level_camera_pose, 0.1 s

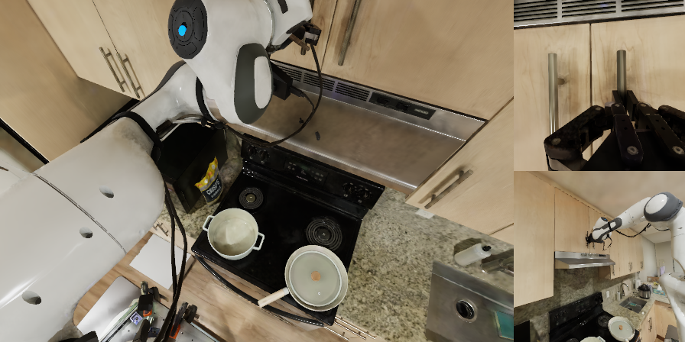R 106 269 565, 55 36 75, -80 -1 60, 12. Camera 1279, 0 82 57, 100 0 0
R526567391555536575420499560012

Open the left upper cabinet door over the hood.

R526566390558534574421500562000
